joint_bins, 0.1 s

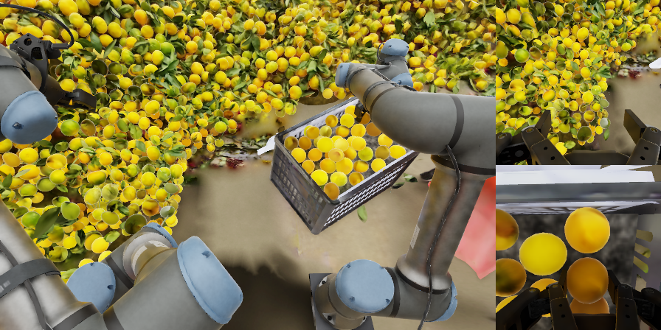R joints -96 -122 -83 -65 90 -37, 661 -524 281, -1 -1 -100, 51 -86 0, 49. L joints -45 -55 -111 -84 70 40, 378 377 601, 47 -2 -88, 0 -100 2, 87. Camera -154 -26 1125, 57 -3 -82, -2 -100 2

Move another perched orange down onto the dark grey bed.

128 127 127 129 128 128 86 128 128 128 128 128 128 255
